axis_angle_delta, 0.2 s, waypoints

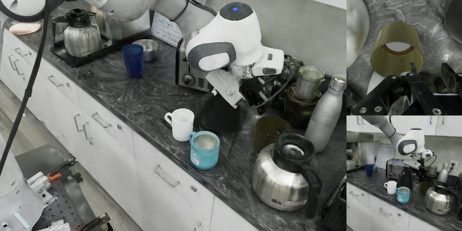R 697 -191 346, 37 -3 -93, 16 99 3, 40. Camera 88 -651 925, 43 63 -65, 83 -56 0

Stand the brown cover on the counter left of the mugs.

position: 1.3 0.5 -0.1; rotation: -0.92 0.27 -0.27 1.9; gripper: 4.0
